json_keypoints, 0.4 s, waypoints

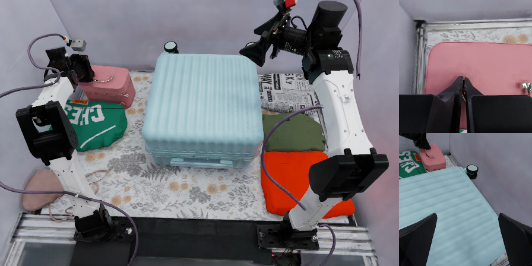R 464 -137 433, 51 85 -11, 86 -50 15, 86. L 591 462 157, 88 -3 -48, -3 -100 1, 5. Camera -97 -3 847, 51 0 -86, 3 -100 1
{"right": {"points": [402.6, -238.7, 446.1, 418.7, -110.3, 424.8, 509.5, -162.8, 440.6]}, "left": {"points": [485.8, 465.9, 214.3, 590.8, 449.9, 157.0, 591.5, 474.5, 156.8]}}

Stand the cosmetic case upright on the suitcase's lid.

{"right": {"points": [402.6, -238.7, 446.0, 418.4, -110.1, 424.7, 509.7, -162.9, 440.8]}, "left": {"points": [480.3, 468.0, 256.5, 584.0, 454.9, 196.8, 584.5, 474.9, 196.5]}}
